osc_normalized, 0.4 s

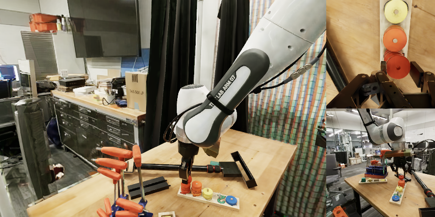R 485 -21 76, 6 -7 -100, -40 91 -9, 36. Camera 132 450 497, 68 -68 -26, -71 -71 -1

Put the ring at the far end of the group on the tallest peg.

[-0.002, -0.003, -0.023, 0.000, 0.000, 0.000, 0.99]
